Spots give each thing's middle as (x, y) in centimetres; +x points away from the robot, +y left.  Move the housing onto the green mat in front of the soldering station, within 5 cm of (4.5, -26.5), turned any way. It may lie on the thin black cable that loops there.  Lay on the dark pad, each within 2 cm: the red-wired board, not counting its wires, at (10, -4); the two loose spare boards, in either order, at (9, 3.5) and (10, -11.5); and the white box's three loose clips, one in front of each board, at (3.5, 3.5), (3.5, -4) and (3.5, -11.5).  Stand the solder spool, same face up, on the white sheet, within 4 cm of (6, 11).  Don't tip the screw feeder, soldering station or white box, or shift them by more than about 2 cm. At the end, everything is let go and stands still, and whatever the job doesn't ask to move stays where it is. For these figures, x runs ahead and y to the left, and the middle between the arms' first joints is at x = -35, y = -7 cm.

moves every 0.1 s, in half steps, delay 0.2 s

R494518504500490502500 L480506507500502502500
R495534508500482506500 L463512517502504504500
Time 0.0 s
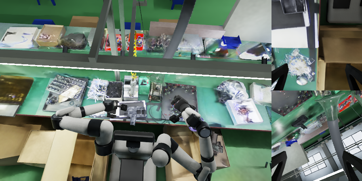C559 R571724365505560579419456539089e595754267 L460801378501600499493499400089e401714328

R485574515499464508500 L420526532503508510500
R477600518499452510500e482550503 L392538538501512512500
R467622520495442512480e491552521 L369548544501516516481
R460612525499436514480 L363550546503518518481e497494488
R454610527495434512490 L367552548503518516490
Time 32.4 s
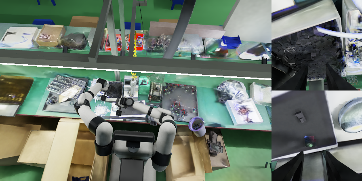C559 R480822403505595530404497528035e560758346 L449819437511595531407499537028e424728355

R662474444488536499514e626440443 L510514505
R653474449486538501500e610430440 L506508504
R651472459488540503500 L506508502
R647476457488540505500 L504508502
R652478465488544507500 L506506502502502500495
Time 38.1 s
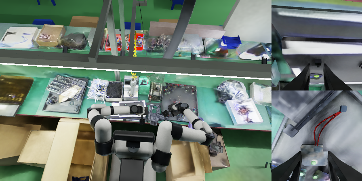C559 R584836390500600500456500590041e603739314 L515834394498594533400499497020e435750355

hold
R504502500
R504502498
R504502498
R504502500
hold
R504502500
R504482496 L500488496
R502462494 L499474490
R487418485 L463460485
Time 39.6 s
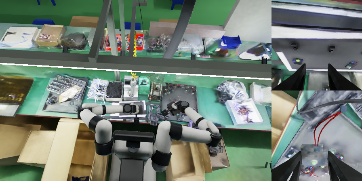C559 R575815382502600502447500585041e605726309 L497823391499594533400501494054e420736348

R358476506513458489500 L360476484496490502515
R347490519513454491500e485602543 L359478486496488502505
R350504537515454491500e468626558 L367478488496488502500
R348518537516454493500 L377480487496488502500
R345524543514454495500 L397484485498492502500
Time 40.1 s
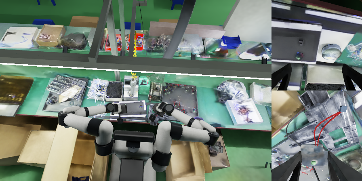C559 R545811383513598515421501561041e601735315 L463816389495595531401500484079e404719333

R353526551514458497500 L413488486498494502500
R360528560512466499500 L439494488
R362530564510472499500e397556578 L455496493
R387534568506486500500e401538571 L473500494
R403532567506492502500 L486502495
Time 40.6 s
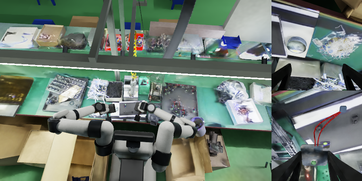C559 R515821394511596527406501535041e585757329 L446813388494595530402500479079e400710323

R436528559504496502500 L494502496
R459528547 L496504496
R478516534 L496504496
R492508525 L496504496
R495500512502496502515 L496502496
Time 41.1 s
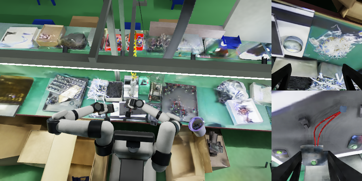C559 R498832408510595528405501532041e566764341 L444812387494595530402500479079e400709321

R497496508502498502515 L498502496
R494490506502498502510
R494490504
R494490506
R494490506
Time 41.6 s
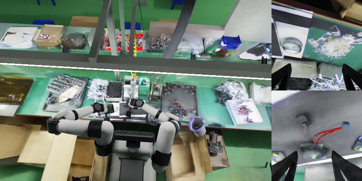C559 R499833408510595528405501531054e565765341 L444813387493595530402500479079e400709321

R496492504
R498496502
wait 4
R498480496
R495462490
R494438450498496500500
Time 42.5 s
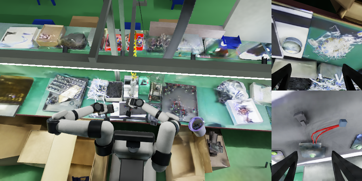C559 R498832409509595529405500531054e566764341 L444813387493595530402500479079e400709321

R500428414494494500500
R509442399492492499526
R513456403490494499526e553456486
R513468429492498499514e540452497
R515474455
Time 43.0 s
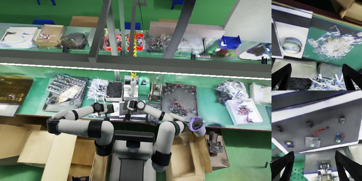C559 R494816393505596528402498522072e574760338 L444813387493595530402500479079e400709321

R513486485
R509500491e506488502
R506506494e502490504
R506506496
R504506496
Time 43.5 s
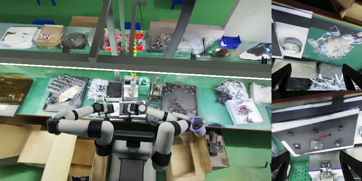C559 R496811385505596527402499520079e579754338 L444813387493595530402500479079e400709321

R504506496
R502506494
R502504496
hold
hold
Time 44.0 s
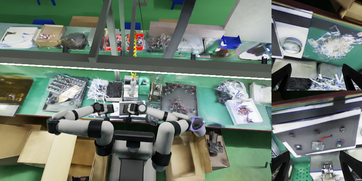C559 R496811385505596526402500521079e579753338 L444813387493595530402500479079e400709321

hold
hold
hold
hold
hold
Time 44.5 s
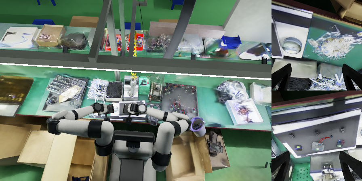C559 R496811385505596526402500522079e579753338 L444813387493595530402500479079e400709321

hold
hold
hold
hold
hold
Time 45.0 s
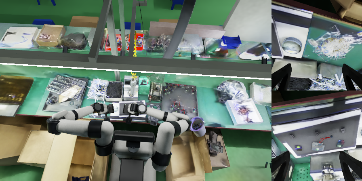C559 R496811385505596526402500522079e579753338 L444813387493595530402500479079e400709321

hold
hold
hold
hold
hold
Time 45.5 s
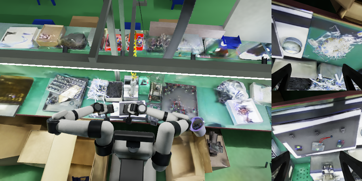C559 R496811385505596526402500522079e579753338 L444813387493595530402500479079e400709321

done
